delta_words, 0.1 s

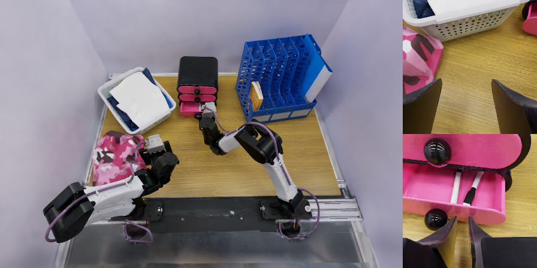R 13 919 620, -14 20 97, 99 1 14, 15. L -193 859 416, -28 24 93, 95 -4 30, 68. Camera 962, 0 87 49, 100 0 0

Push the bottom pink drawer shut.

R right 6 down 6 away 37 tipnear 2 ccw 1 tipright 1 close 1 L right 0 tipaway 0 open 1
